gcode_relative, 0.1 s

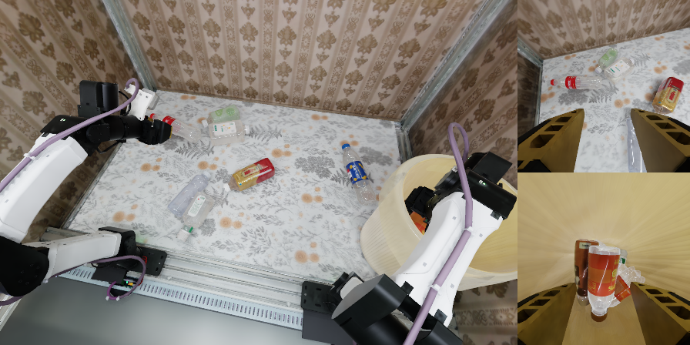R 203 -467 206, 27 -33 -91, -55 -83 13, 71. L 328 275 244, 73 -19 -65, -25 -97 0, 61. Camera -92 -100 751, 53 10 -84, 19 -98 0

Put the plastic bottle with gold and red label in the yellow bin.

T1 G91 G1 X-1.6 Y-0.3 Z6.1 A0.3 B-0.3 C-0.8 S72.0
T2 G91 G1 X0.0 Y0.0 Z0.0 A0.0 B0.0 C0.0 S61.2
